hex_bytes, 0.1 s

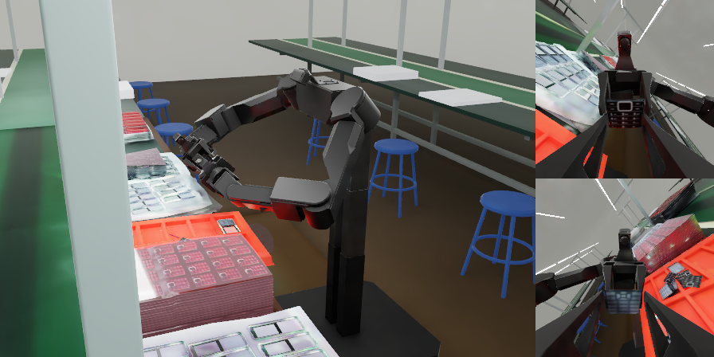R -207 573 1727, 40 2 -92, -66 70 -27, 59. L -191 584 1716, -39 -2 92, 66 -70 26, 47. Base. Camera 812, 0 34 94, 100 0 0

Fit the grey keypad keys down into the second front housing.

8037FC8088008008004AC800800800800800800926800800800
